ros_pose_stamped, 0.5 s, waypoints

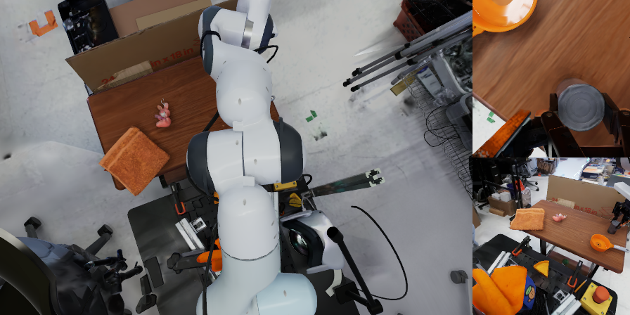R 650 -188 54, -13 19 -97, 73 68 3, 43. Camera 186 -17 1154, 16 -6 -99, -33 -94 0
pose: {position: {x: 0.6501, y: -0.1879, z: 0.0544}, orientation: {x: -0.396, y: -0.911, z: -0.061, w: 0.098}}
gripper: {position: 0.0433}

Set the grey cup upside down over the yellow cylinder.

pose: {position: {x: 0.6510, y: -0.1931, z: 0.0405}, orientation: {x: -0.396, y: -0.911, z: -0.047, w: 0.104}}
gripper: {position: 0.0601}
